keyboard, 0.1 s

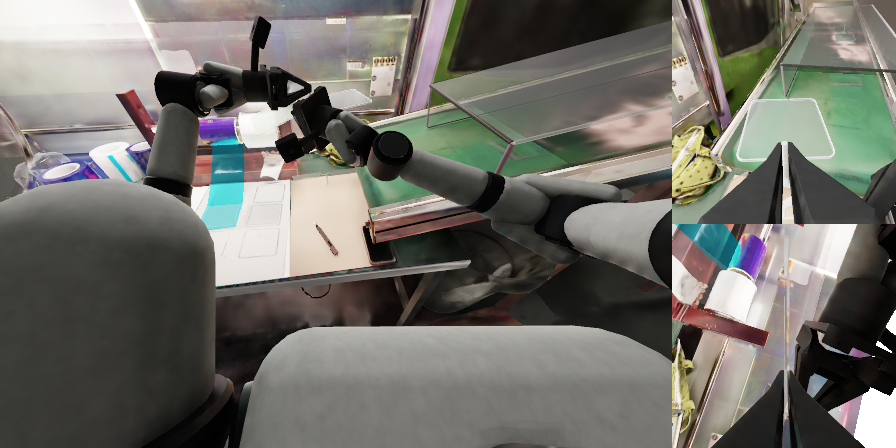R -89 172 504, -68 7 73, -28 -95 -16, 2. L -69 137 559, 91 12 40, 40 1 -92, 4. Base. Camera 547, -1 72 69, 100 1 0

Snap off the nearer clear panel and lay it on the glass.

R> a3 f6 s2 l2 x2 L> x4
